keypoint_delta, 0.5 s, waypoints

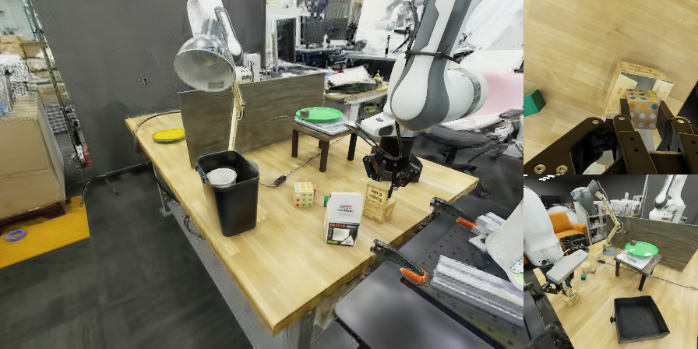R 325 389 585, 0 100 0, 80 0 -60, 29. Camera 479, -1 50 87, 100 2 0

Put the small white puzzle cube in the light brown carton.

R500517503524500481477500516
